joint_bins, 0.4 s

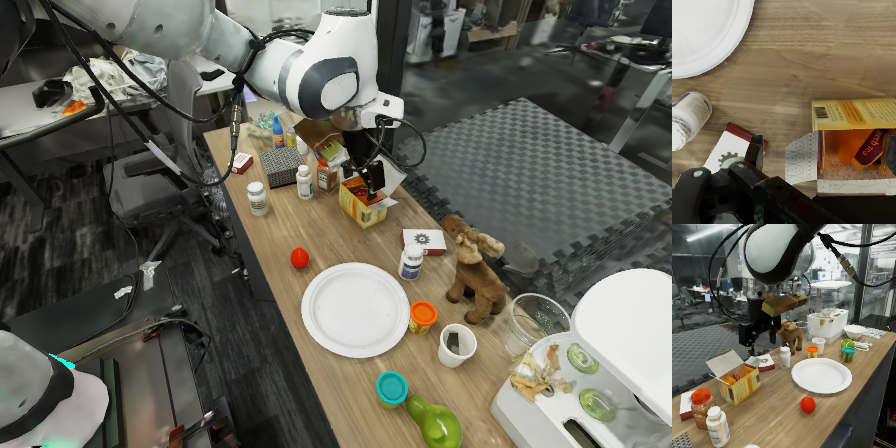R joints 8 22 5 -106 -7 133 11, 648 131 156, 9 -3 -100, -7 100 -4, 83. Camera 342 -364 644, 31 62 -72, 89 -45 0

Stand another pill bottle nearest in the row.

121 130 118 130 130 133 137 255
